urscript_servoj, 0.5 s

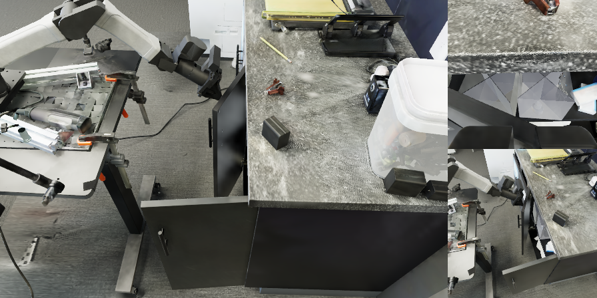R joints 19 162 113 12 12 11, 618 188 -64, 81 6 -58, 5 -100 -3, 0. Camera 708 -648 693, -5 63 -78, 100 9 1
servoj([0.3379, 2.8321, 1.9770, 0.2143, 0.2156, 0.1897])
rq_move(255)

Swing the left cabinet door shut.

servoj([0.2571, 3.1210, 2.2604, 0.4861, 0.1095, 0.0454])
